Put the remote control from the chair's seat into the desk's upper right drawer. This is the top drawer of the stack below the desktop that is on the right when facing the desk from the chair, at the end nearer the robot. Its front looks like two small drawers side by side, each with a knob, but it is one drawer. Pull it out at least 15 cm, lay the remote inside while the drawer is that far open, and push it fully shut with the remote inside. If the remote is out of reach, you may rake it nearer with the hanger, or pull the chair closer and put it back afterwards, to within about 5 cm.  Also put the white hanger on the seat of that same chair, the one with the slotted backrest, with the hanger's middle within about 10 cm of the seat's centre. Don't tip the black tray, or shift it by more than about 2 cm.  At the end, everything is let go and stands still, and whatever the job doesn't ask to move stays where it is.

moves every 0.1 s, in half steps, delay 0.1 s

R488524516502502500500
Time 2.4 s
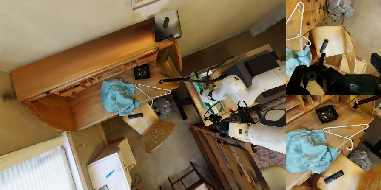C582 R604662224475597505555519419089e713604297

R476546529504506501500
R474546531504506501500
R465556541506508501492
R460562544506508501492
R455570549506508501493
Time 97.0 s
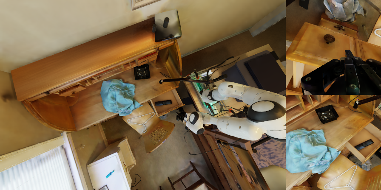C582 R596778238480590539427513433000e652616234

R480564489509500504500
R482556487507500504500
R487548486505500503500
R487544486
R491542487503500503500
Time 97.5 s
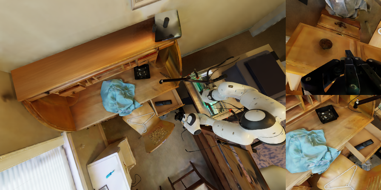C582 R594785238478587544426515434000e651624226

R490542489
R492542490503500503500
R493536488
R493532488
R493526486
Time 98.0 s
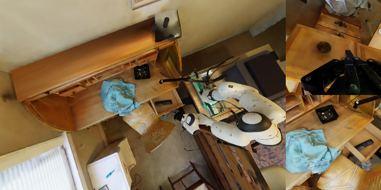C582 R594789239477586546426516434000e650628223

R495524486
R495522486
R497522487
R496520491
R497516495
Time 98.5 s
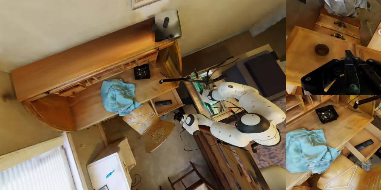C582 R594790237477586546426515435000e650630221

R496508499
hold
hold
R500494500
R502494500
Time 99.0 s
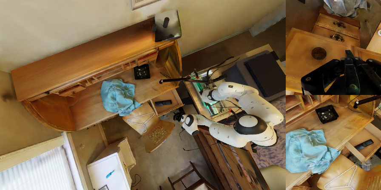C582 R593792237477586546426515435000e650632220

R502494500
R502494500
R502494500
R502494500
R502494500
R502494500
R501496502
R503496503
R503498505
R503498505
R501498504
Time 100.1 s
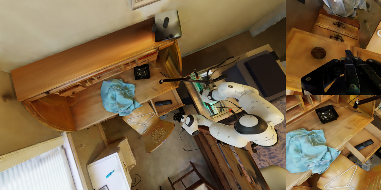C582 R593792237477586546426515434000e650631220

hold
hold
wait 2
R491500520
R482500539
R477502554
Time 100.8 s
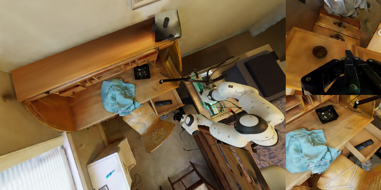C582 R593791238477586546426516435000e650631220

R471504561
R466508572503500505500
R462512579508502508500
R466512570510502509500
R462512579514502512500
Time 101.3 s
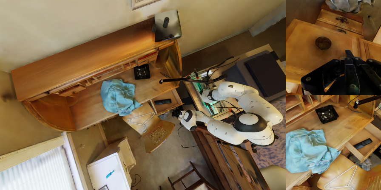C582 R588790248478586547424515436000e648632221

R458512587515502514500
R462512581515502514500
R457514590517504516500
R456514596518506519500
R458514587518506519500
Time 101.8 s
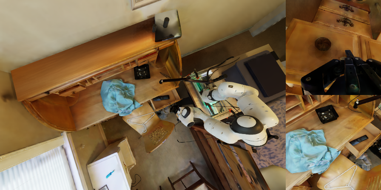C582 R583791261475581552422515440000e647638218

R455514592518506519500
R452514595520506519500
R451512585518504519500
R447512590517502516500
R444512593515502516500
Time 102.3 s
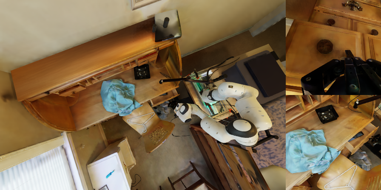C582 R578791275473575560418514445000e646646214

R453512575511500513500
R456512570510500511500
R458512564506500508500
R461512558504500507500
R462512553502500507500e479558495
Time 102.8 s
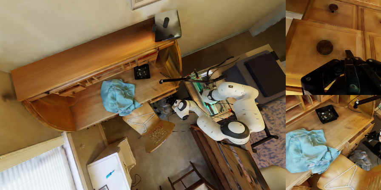C582 R573791287470571564417514446000e644655211

R465512549503498505500
R466512547
R471512536
R471512534
R472512532
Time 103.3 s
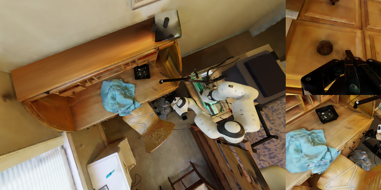C582 R570791293470571564416512447000e641659212

R472512532
R475512527
R475512527
R475512527
R473512528
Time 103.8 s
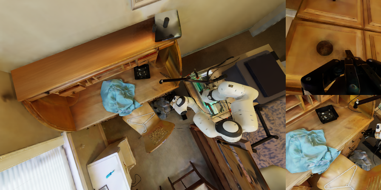C582 R569791296470570564416512447000e639661212

R473510528
R475512525
R476510521
R476510521
R476510521
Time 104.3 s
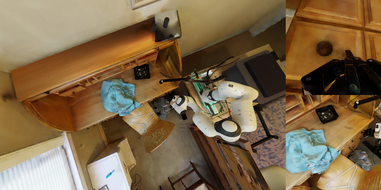C582 R568791297470571564416512447000e639661212

R476510521
R476510521
R478508521
R478508521
R480506522
R480506522
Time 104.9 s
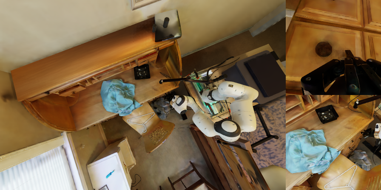C582 R568792297469571563416512446000e639662212

R480506522
R480506522
R480506522
R490492498
R500478473
R500478473
R512452443504498501528
R527432414502500500528
R538410396500500500540
R546394386499500498540
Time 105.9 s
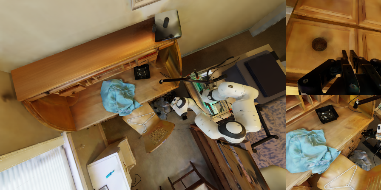C582 R567787291467569565417512446017e644656212

R549402401499502498540
R549418419497502495540
R541448450497502495540
R531470475497502495538
R521486491499502496529
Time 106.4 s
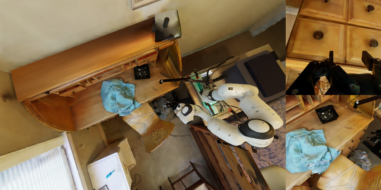C582 R571772276467569565417511446065e656637215

R514492495501500496519
R510494494500500498510
R508496492
R508496492
R508496492
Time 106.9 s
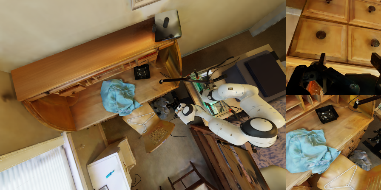C582 R573771276468569565416512446089e656634216

R506498493
R505498495
hold
hold
hold
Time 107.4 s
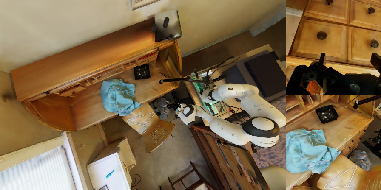C582 R574771275468570564417512446089e657632217

hold
hold
hold
hold
hold
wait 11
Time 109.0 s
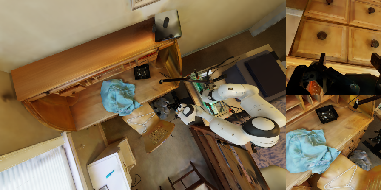C582 R574771275468570565417512446089e657632217

hold
hold
hold
hold
hold
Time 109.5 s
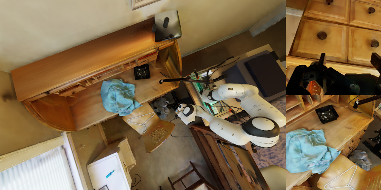C582 R574771275468570565417512446089e657632217

done
